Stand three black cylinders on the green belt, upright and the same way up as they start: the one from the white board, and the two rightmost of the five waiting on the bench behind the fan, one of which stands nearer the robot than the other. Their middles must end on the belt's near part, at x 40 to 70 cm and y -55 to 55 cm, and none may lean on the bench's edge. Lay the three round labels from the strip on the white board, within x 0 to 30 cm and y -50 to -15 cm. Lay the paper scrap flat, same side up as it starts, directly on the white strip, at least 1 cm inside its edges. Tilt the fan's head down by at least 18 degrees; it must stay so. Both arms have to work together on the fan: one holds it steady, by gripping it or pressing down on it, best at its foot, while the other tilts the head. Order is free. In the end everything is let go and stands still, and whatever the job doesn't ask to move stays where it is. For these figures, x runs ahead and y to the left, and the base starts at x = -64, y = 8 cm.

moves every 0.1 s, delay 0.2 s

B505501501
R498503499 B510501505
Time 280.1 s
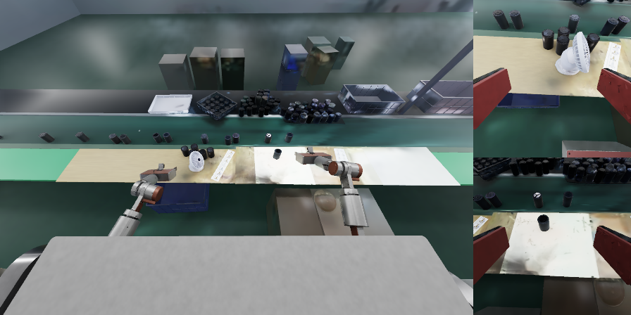C554 R601687395497565576600501503084e610653257 L395703377499568574600497503084e392655239 E500554

R498503499 B515502507
R499501499 B519503508
R499501499 B520503509
R499502499 B520504510
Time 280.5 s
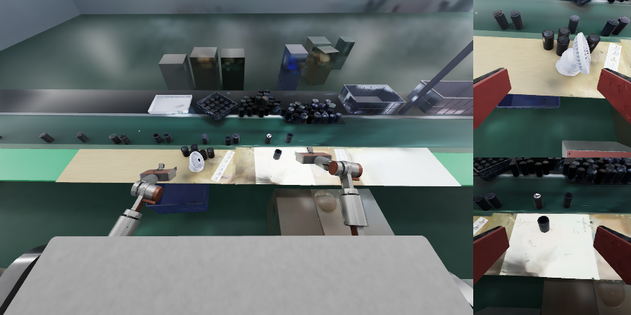C554 R601689392498565576600501502084e608655253 L395705375500568574600497502084e390657237 E500554

B520504511
B520504511
B521504511
B521504511
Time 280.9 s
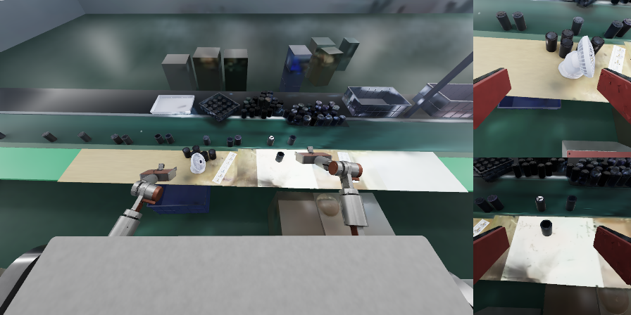C554 R603690393497565576600501503084e612656255 L398706374499568574600497503084e394658236 E500554

B521504511
B521504511
B520504511
B520504511
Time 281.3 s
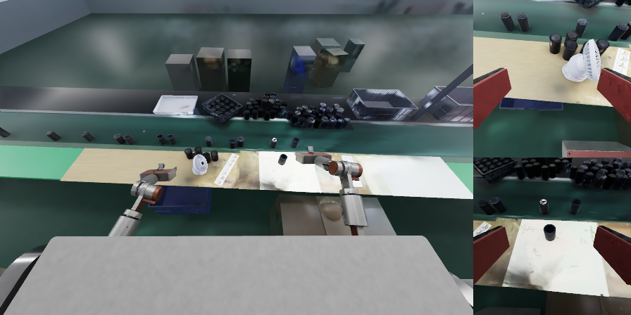C554 R599687399497565576600501503084e609652261 L394703380499568574600497503084e391655242 E500554

B520504511
B520504511
B521504511
B521504511
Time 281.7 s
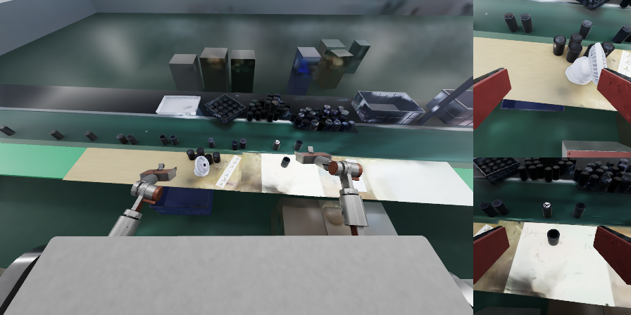C554 R602690398497565576600501503084e611655260 L397706380500568574600497503084e393658241 E500554

B521504511
B521504511
B520504511
B520504511
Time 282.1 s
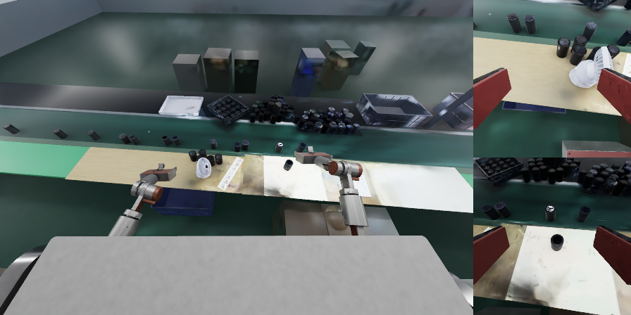C554 R601687391498565576600501502084e609653252 L395703373500568574600497503084e391655235 E500554

B520504511
B520504511
B521504511
B521504511
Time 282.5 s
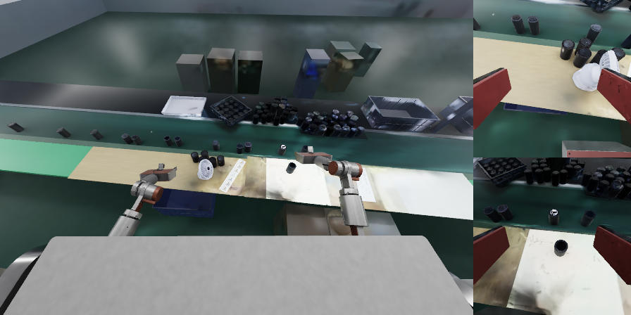C554 R601686394497565576600501503084e610652256 L395702375499568574600497503084e392654237 E500554

B521504511
B521504511
B521504511
B521503511
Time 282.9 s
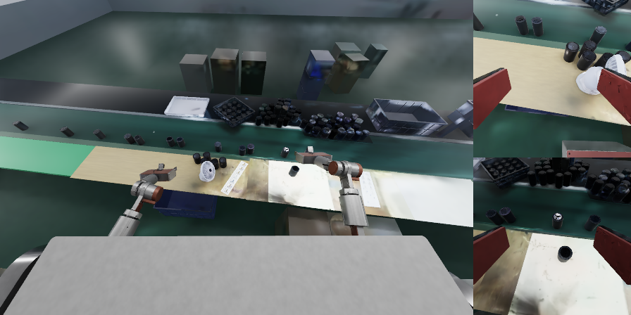C555 R603686390498565576600501502084e610652251 L397702373500568574600497502084e392654235 E500554

B520503511
B520503511
B520504511
B521504511
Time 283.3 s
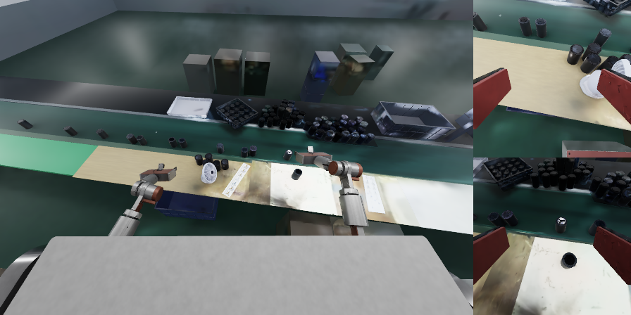C554 R598685392497565576600501503084e607650254 L392700373499568574600497503084e390653234 E500554

B521504511
B521504511
B521504511
B521504511
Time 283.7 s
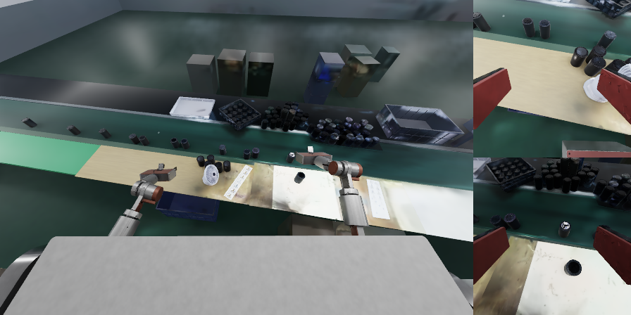C554 R603685396498565576600501502084e611651258 L397701379500568574600497502084e393653241 E500554

B521504511
B521504511
B520504511
B520503511
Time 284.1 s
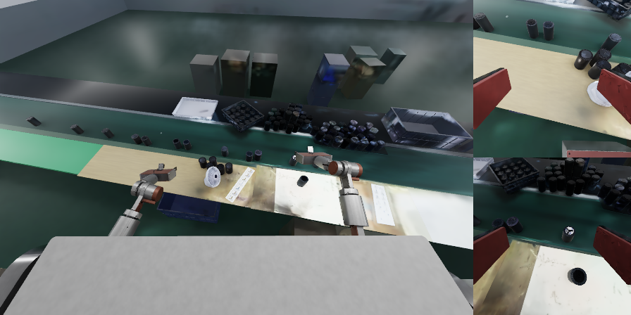C554 R595687394497565576600501503084e604652256 L389703375499568574600497503084e386655237 E500554

B520503511
B520503511
B521504510
B521504511
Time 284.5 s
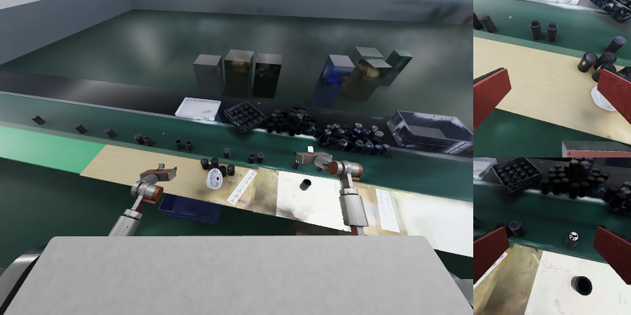C554 R600686395497565576600501503084e609651257 L395702377500568574600497503084e391654239 E500554

B521504511
B521504511
B521504511
B521504511
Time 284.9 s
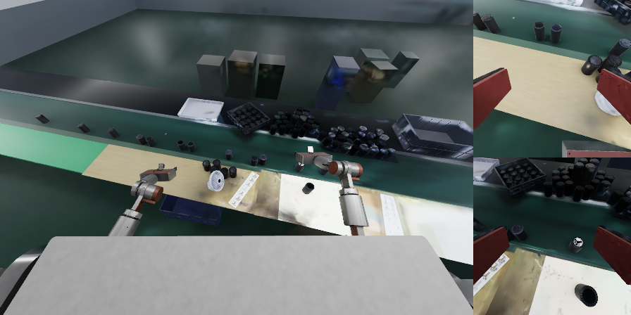C554 R596687395497565576600501503084e605652257 L390703376499568574600497503084e387655238 E500554

B521503511
B521503511
B520503511
B520504511
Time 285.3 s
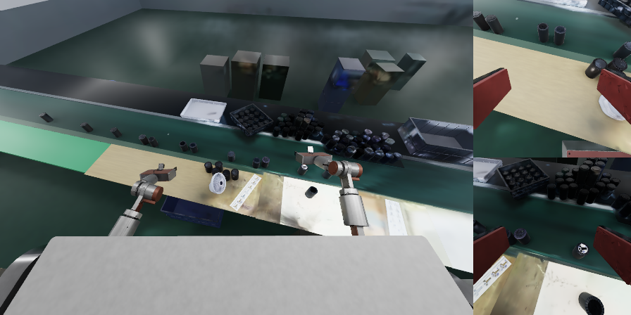C555 R601687393497565576600501503084e610652255 L395703375499568574600497503084e392655236 E500554

B520504511
B521504511
B521504511
B521503511
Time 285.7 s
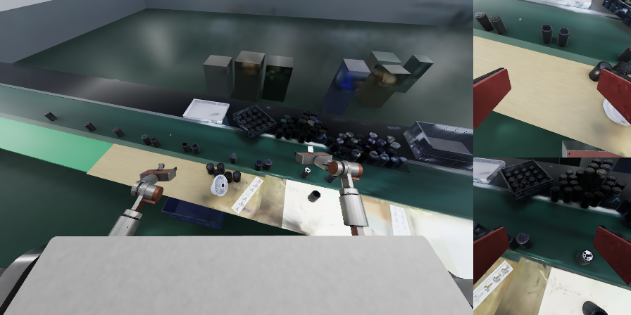C554 R594689392498565576600501502084e602655254 L388705375500568574600497503084e384657236 E500554

B521503511
B521503511
B521504511
B521504511
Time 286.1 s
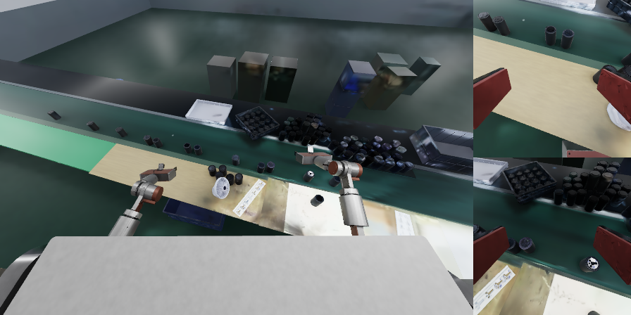C554 R601688400497565576600501503084e611654261 L396704381499568574600497503084e393656242 E500554

B521504511
B521504511
B521503511
B520503511
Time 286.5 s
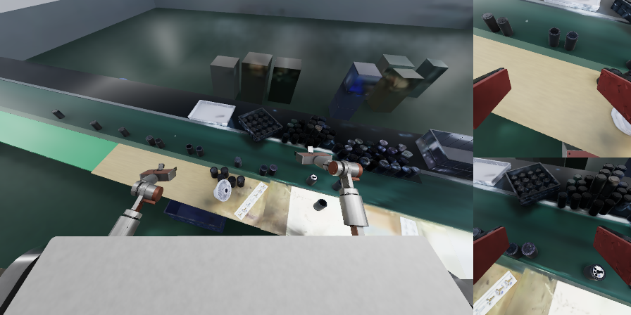C554 R599687397497565576600501503084e608653259 L393703378499568574600497504084e390655240 E500554

B520503511
B520503511
B521504511
B521504511
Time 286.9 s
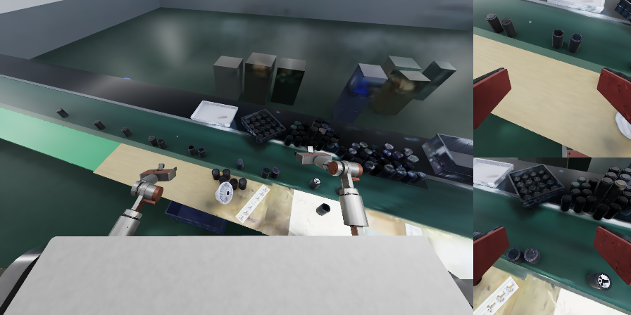C554 R599687397497565576600501503084e608652259 L393702378499568574600497503084e390655239 E500554

B521504511
B516503508
B511502505
B506501503
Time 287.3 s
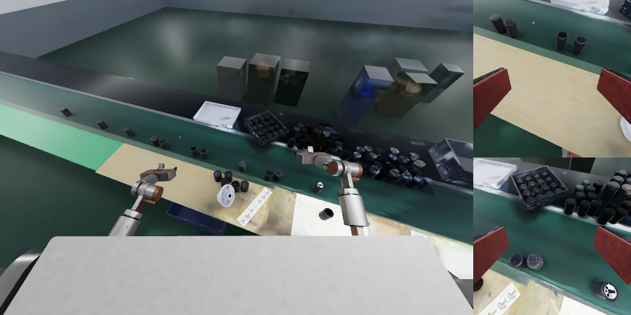C554 R602685393497565576600501503084e610651254 L396701374499568574600497503084e393653236 E500554

hold
hold
hold
hold
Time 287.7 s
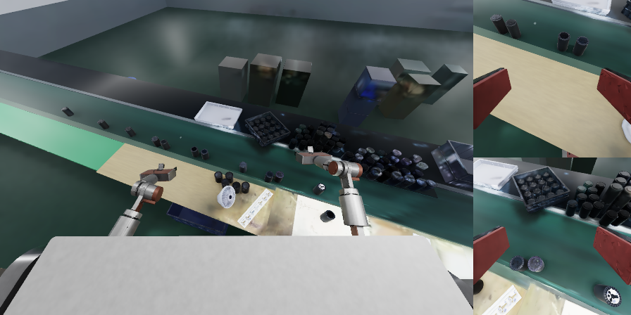C554 R601687390497565576600501503084e611653250 L395703371499568574600497503084e392655233 E500554

R535551464486508503500e509501485
R607648368458528510500e529502453
R586616389467522508500e524501461
R600619334459530508500e529497452
R566578378470523506500e520497468
R557555386474519504500e517495472
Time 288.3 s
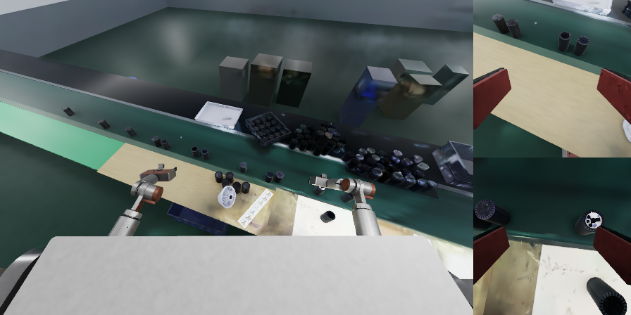C554 R630729351506591542596506473084e618653238 L395703371499568574600497503084e392655233 E500554

R528527437487511503500e509497484
R510508478496503500500
hold
hold
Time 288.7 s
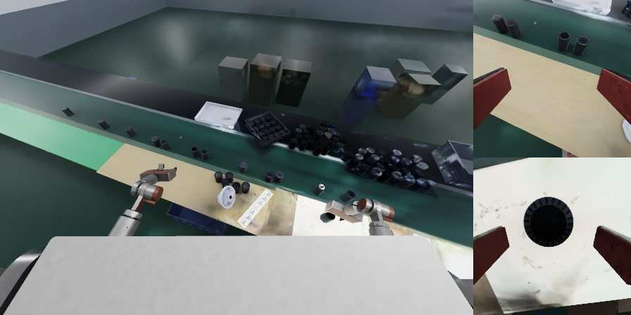C554 R650749314507599512587499451084e624652228 L395704371499568574600497503084e392655233 E500554

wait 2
R500506502
R501512503
R502513503
R501513503
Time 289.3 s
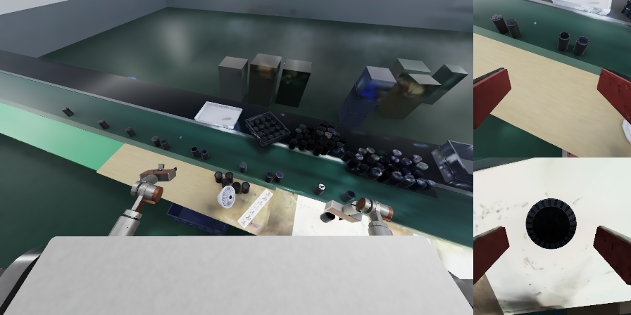C554 R650750314507599512587500451084e624652229 L395704371499568574600497503084e392655233 E500554

R501512503
R501512502
R501513502
R501513502
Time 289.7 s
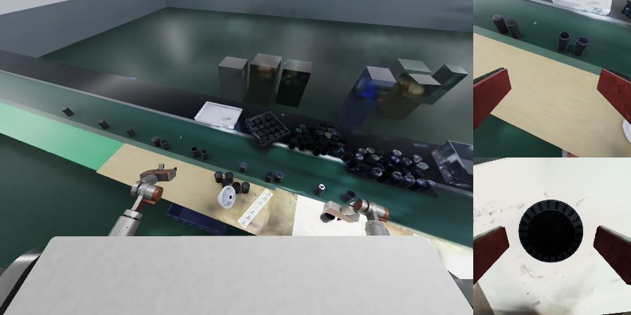C554 R650756315507599512587500451084e624652232 L395704371499568574600497503084e392655233 E500554

R501512503
R500511503
R500507502
R500502501500500500460
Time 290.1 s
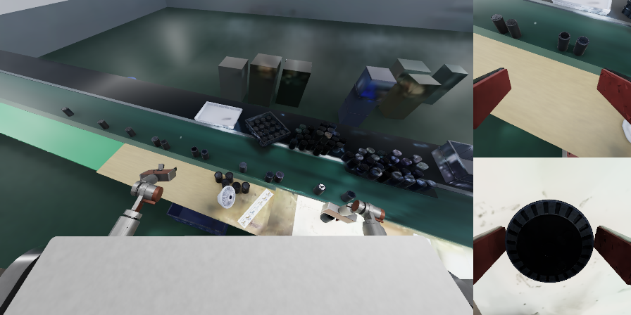C554 R651761316507599512587500451084e624652235 L395704371499568574600497503084e392655233 E500554

R500500500500500500460
R500500500500500500460
R500500500500500500460
R500500500500500500460
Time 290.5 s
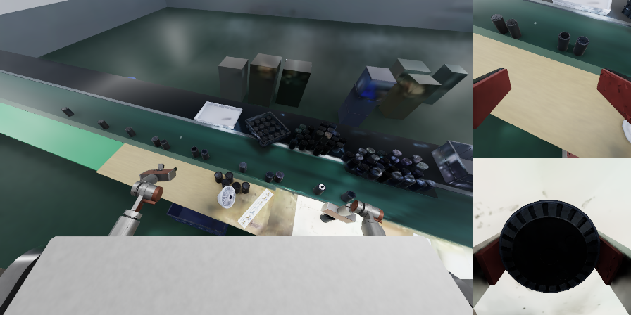C554 R651763316507599512587500451060e623652236 L395704371499568574600497503084e392655233 E500554

R500500500500500500460
R500495501
R500491501
R500479500
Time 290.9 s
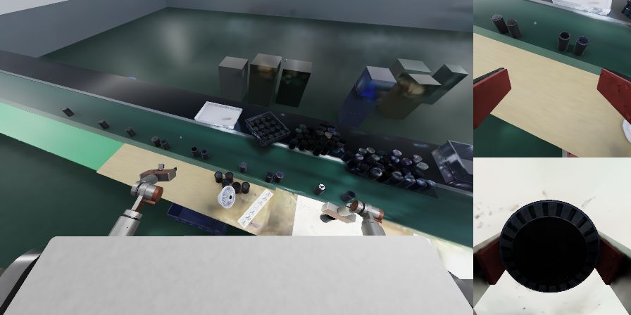C554 R651762317507599512587500451060e623652236 L395704371499568574600497503084e392655233 E500554

R500467499
R500479499
R501495499
hold
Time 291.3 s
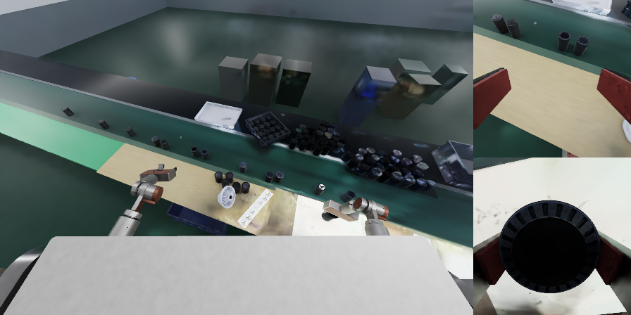C554 R650753317507599512587500451060e624652233 L395704371499568574600497503084e392655233 E500554

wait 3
R497499509500498501490e500500508
R489495530500492501490e498499527
R480488558500484501490e496497550
R473478581500478502490e495491571
